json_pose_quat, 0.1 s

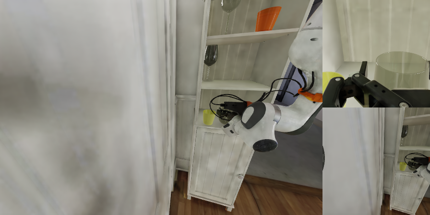R 639 124 99, 98 -20 -1, -20 -98 -1, 88. Camera 21 557 382, 92 -2 -38, -3 -100 -3
{"arm": {"position": [0.639, 0.124, 0.099], "rotation": [0.069, 0.708, -0.075, 0.698], "gripper": 0.088}}

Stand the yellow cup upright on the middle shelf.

{"arm": {"position": [0.591, 0.129, 0.115], "rotation": [0.073, 0.706, -0.079, 0.700]}}
